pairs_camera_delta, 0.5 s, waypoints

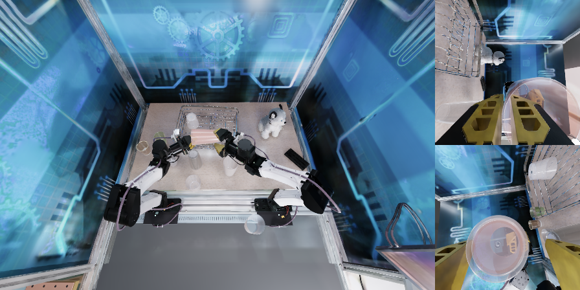R -10 -31 818, -76 -50 41, 1 63 78, 92. L -115 -28 847, 85 -45 26, -1 -51 -86, 8. Camera 953, 0 -51 -86

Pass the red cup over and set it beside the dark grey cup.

R: position x=-3 y=-12 z=-10 rotation rx=+0.6 ry=-1.1 rz=+1.4 grip=+1 | L: position x=+0 y=+0 z=+0 grip=-8
